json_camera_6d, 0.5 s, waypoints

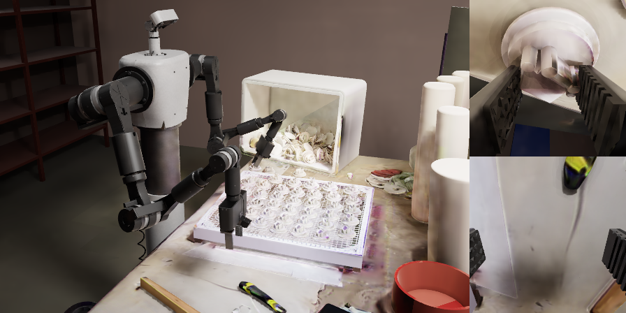R -2 262 1509, 2 95 32, -34 31 -89, 80. L 108 34 2465, -46 86 23, 17 34 -92, 36. Camera 911, 0 -94 -34
{"right": {"position": [-0.002, 0.262, 1.509], "rotation": [0.940, 0.089, -0.330, -0.341, 0.311, -0.887], "gripper": 0.080}, "left": {"position": [0.108, 0.034, 2.465], "rotation": [0.874, 0.382, 0.301, 0.170, 0.340, -0.925], "gripper": 0.036}}

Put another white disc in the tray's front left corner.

{"right": {"position": [-0.002, 0.262, 1.509], "rotation": [0.940, 0.090, -0.330, -0.342, 0.312, -0.887], "gripper": 0.080}, "left": {"position": [0.122, -0.017, 2.410], "rotation": [0.880, 0.405, 0.248, 0.102, 0.349, -0.932], "gripper": 0.000}}
